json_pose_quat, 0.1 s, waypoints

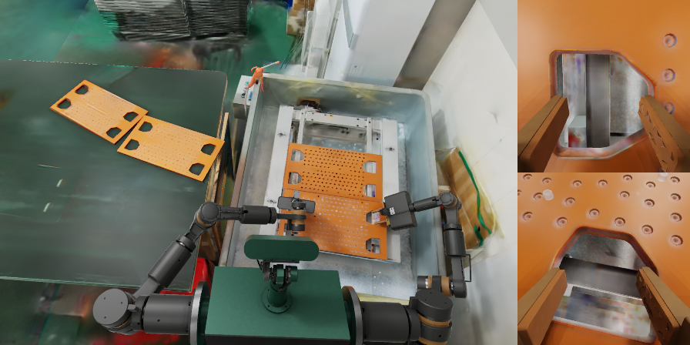R 448 -446 -3, 3 68 -73, 99 8 12, 41. L 491 -99 3, 44 -5 -90, -12 -99 0, 41. Camera -113 49 1237, 52 1 -85, 3 -100 1
{"right": {"position": [0.448, -0.446, -0.003], "rotation": [0.231, -0.615, -0.697, -0.287], "gripper": 0.041}, "left": {"position": [0.491, -0.099, 0.003], "rotation": [0.013, 0.972, -0.061, 0.228], "gripper": 0.041}}

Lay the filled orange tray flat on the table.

{"right": {"position": [0.447, -0.446, 0.005], "rotation": [0.233, -0.615, -0.697, -0.286], "gripper": 0.072}, "left": {"position": [0.490, -0.099, 0.011], "rotation": [0.006, 0.972, -0.060, 0.228], "gripper": 0.072}}
